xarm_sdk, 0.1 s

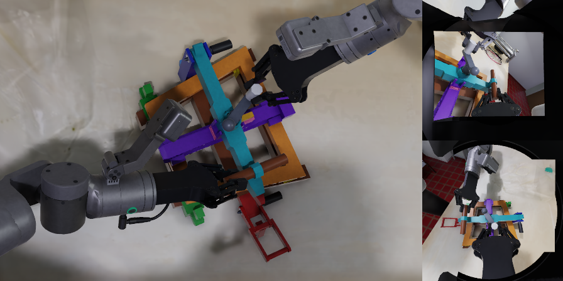R 423 9 176, -28 64 -72, 91 41 2, 18. L 297 26 132, 18 -95 -25, -66 -30 68, 17. Camera 178 198 848, 24 -18 -96, 1 -98 18
right.set_servo_cartesian([423.1, 9.1, 176.4, 178.8, -44.2, 115.3])
right.set_gripper_position(212)
left.set_servo_cartesian([297.1, 26.1, 132.2, 109.8, -43.4, -3.3])
left.set_gripper_position(199)

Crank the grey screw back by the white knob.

right.set_servo_cartesian([424.4, 11.4, 175.3, 178.8, -44.4, 115.0])
right.set_gripper_position(64)
left.set_servo_cartesian([297.3, 26.2, 132.1, 109.7, -43.4, -3.4])
left.set_gripper_position(47)
